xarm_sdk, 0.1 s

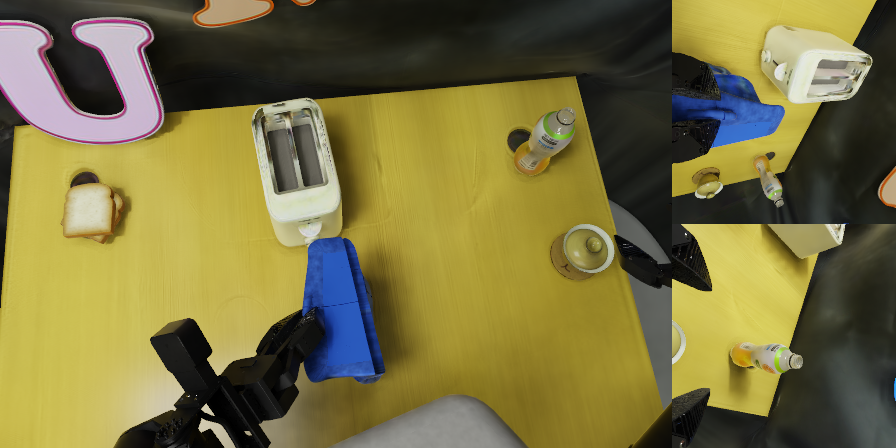R 380 -446 248, 75 30 -59, 39 -92 3, 92. L 289 53 274, 64 -47 -60, -2 -80 60, 17. Camera 186 26 1018, 29 -3 -96, -11 -99 0
right.set_servo_cartesian([380.1, -445.7, 247.5, 176.9, -54.0, 25.3])
right.set_gripper_position(850)
left.set_servo_cartesian([288.9, 52.6, 274.5, 135.2, -31.8, 25.9])
left.set_gripper_position(155)

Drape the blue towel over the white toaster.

left.set_servo_cartesian([288.2, 61.4, 268.0, 136.1, -32.4, 25.6])
left.set_gripper_position(0)
